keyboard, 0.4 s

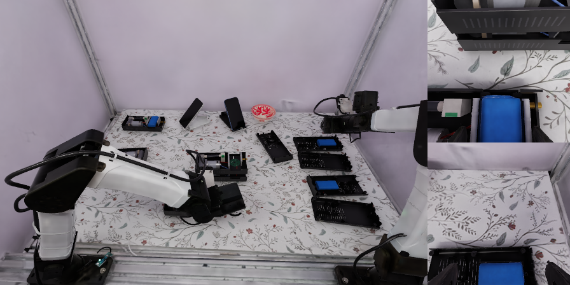R 469 536 689, 1 64 77, 100 -1 -1, 84. L -26 602 394, 3 76 65, 100 -1 -3, 62. Camera 643, -1 67 74, 100 1 0

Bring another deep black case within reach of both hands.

R> a39 s27 q7 z10 L> d1 r22 e1 l1
